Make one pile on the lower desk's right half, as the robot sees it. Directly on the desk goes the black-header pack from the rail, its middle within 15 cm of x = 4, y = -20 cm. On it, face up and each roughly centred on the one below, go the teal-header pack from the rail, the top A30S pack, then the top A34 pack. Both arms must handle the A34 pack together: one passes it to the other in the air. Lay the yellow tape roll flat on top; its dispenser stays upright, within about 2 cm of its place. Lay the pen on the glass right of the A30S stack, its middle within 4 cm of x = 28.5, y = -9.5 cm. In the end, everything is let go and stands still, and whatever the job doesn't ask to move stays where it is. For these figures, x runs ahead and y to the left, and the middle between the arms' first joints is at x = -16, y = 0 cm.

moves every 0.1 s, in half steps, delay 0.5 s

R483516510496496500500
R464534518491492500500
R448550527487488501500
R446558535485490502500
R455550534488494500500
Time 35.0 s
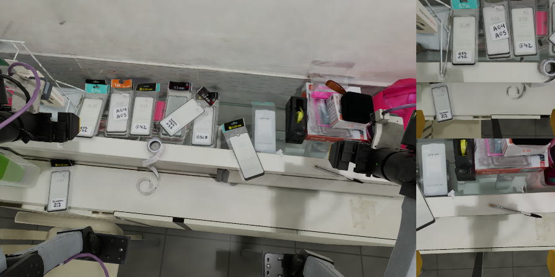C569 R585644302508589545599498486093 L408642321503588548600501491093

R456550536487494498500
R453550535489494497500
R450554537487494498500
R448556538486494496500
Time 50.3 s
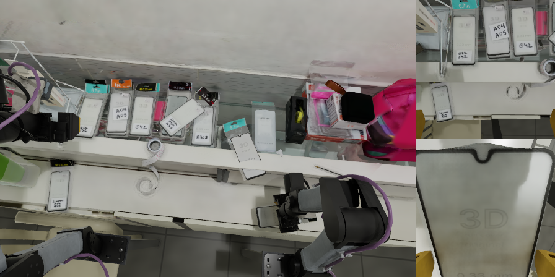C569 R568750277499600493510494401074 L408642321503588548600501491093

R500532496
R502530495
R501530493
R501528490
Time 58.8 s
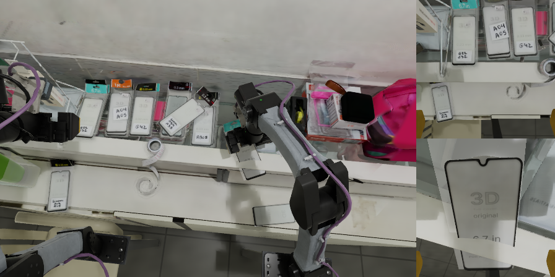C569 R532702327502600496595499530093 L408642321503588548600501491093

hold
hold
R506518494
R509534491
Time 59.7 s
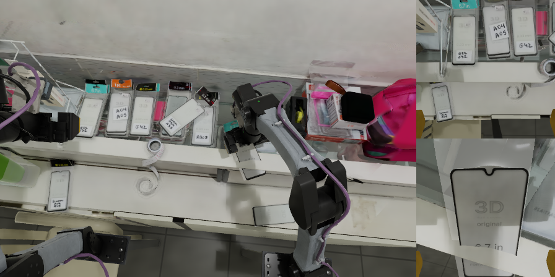C569 R531704327502600497595499532093 L408642321503588548600501491093

R506508510505502502500
R507504508
R505504509
R504508507
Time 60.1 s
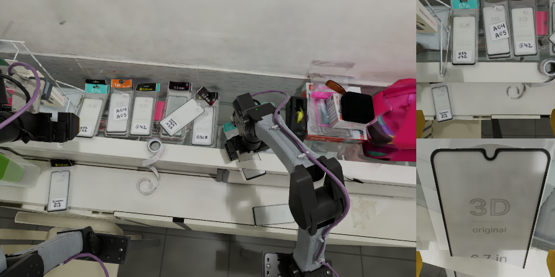C569 R532712324503600495595499532093 L408642321503588548600501491093

R505510504
R505510504
R505512504
R505508504
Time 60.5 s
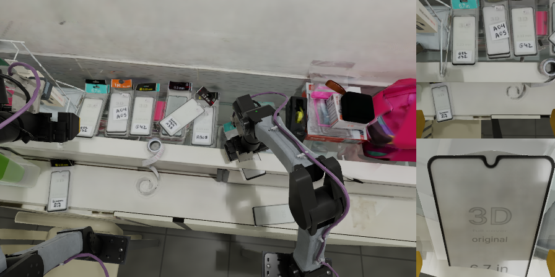C569 R532713324502600497595499533093 L408642321503588548600501491093

R505504504
R505500504
R505500504
R505500504
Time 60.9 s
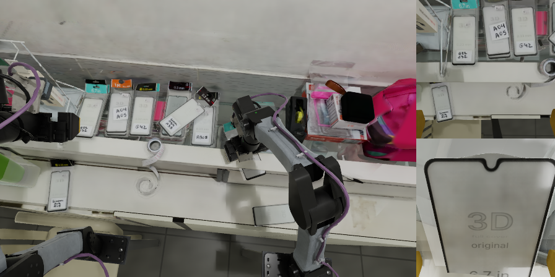C569 R532715325502600498595499533093 L408642321503588548600501491093

R505500504
R505500504
R505500504
R506500506503502501494
R505500504502502499494
R506500503502502499489
R506500503502502499489
R506500503502502499489
R506500503501502497489
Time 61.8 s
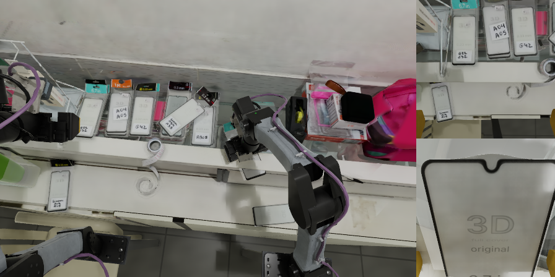C569 R532716325502600498595499533092 L408642321503588548600501491093

R508500502501502497489
R508500502501502497490
R508500502501500497494
R508500502501500497494
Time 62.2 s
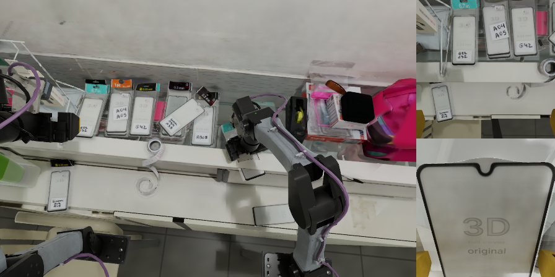C569 R531716325501600498595500533077 L408642321503588548600501491093

R508500502501502497494
R508500502501502497504
R508500502
R508500502
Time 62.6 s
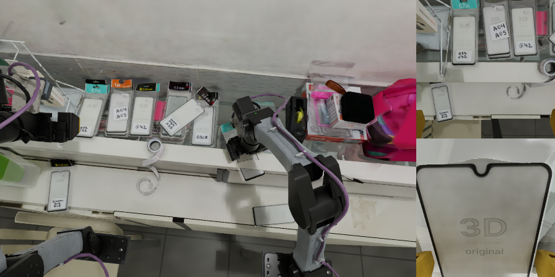C569 R531716325501600498595500533074 L408642321503588548600501491093

R507500501
R507500501
R507500501
R507500501
R507482501
R507462501
R507438501501512497500
R505412502501524497500
R500390496501538502500
R498376485500550504500
R512388459500556504500
R523398443501560506500
R536424425501560506500
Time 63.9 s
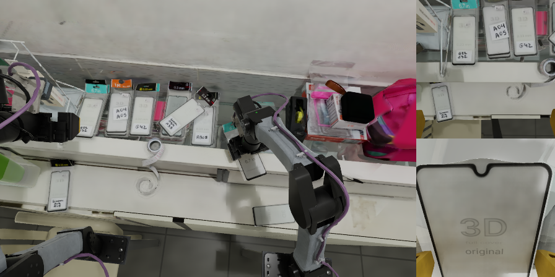C569 R533713326504600498596497529074 L408642321503588548600501491093

R543450409498558505500
R531468425496546505500
R527472434498544505500
R528474436503546505500
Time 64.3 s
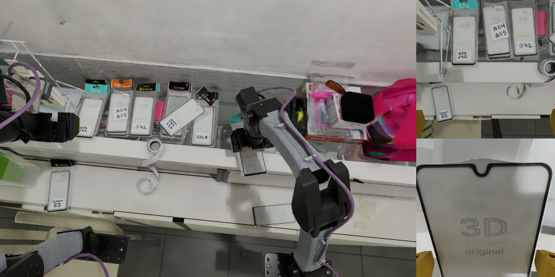C569 R535702325504600499600496506074 L408642321503588548600501491093

R524474441504538507500
R526470444508542507500
R528472448511544508500
R524476452508538507500
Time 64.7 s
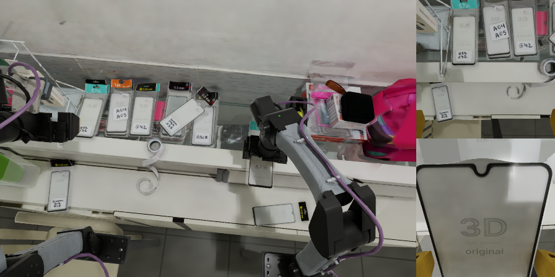C569 R543699314504600496598495482074 L408642321503588548600501491093

R525476450508540507500
R527478446508544507500
R523482451507538508500
R525484450508542507500
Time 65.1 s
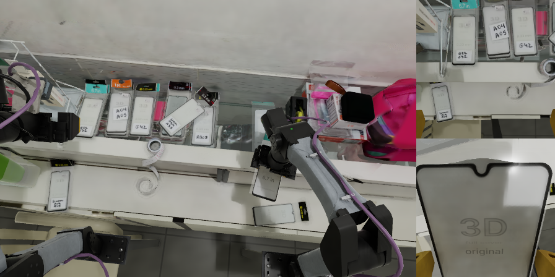C569 R550699303504600494593494463074 L408642321503588548600501491093

R527488446507546505500
R529498438506552506500
R530502442507556505500
R525514450507556505500
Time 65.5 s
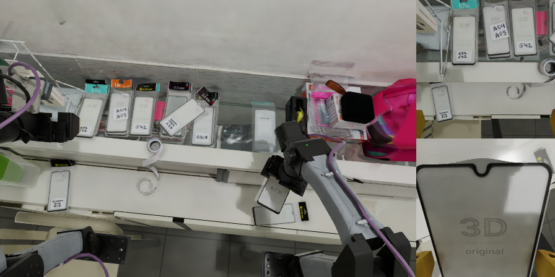C569 R557698294504600494583494445074 L408642321503588548600501491093

R523526455507558505500
R515544469509558504500
R510556481509558504500
R500568500512556505500
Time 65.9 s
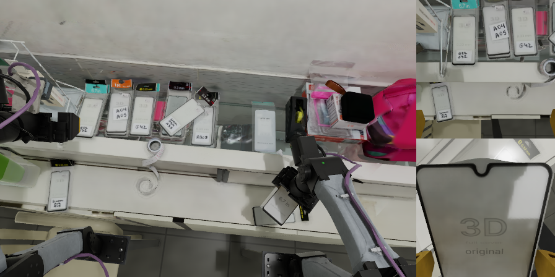C569 R563700286503600494570494429074 L408642321503588548600501491093

R495572516514554504500
R491554525515542503500
R491556528514542504500
R490562531515544503500
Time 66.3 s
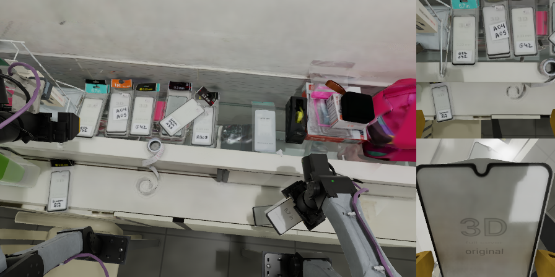C569 R568707276502600491547492412074 L408642321503588548600501491093

R491556525512538505500
R490562524512526505500
R490566531514516504500
R491578528512510505500
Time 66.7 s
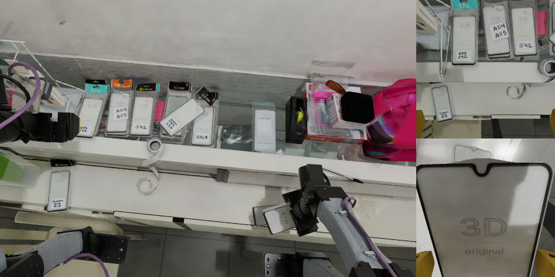C569 R569719274501600492526491404074 L408642321503588548600501491093

R491558528512506505500
R491558537516504505500
R490564540516504505500
R490580531512502505500
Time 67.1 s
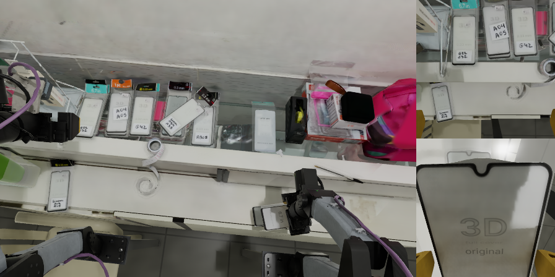C569 R570730274501600492510492401074 L408642321503588548600501491093

R491560528512502505500
R491552537516502505500
R490548540518502504500
R492550530512502505500
